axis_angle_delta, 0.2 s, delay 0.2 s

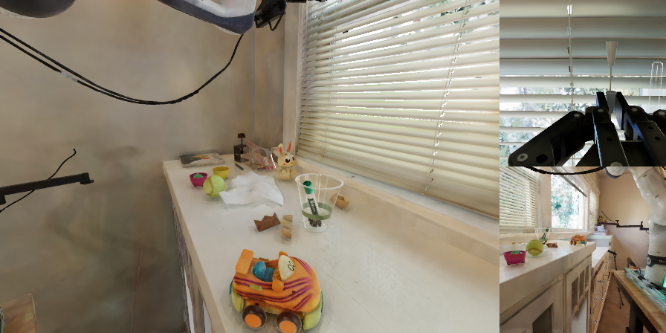R 869 -37 547, 92 -37 -11, 37 93 0, 13. Camera 185 -462 281, 66 70 -28, 73 -69 -1

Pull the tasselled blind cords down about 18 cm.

position: -1.6 0.5 -0.8; rotation: 0.47 -0.87 -0.12 0.1; gripper: 0.0
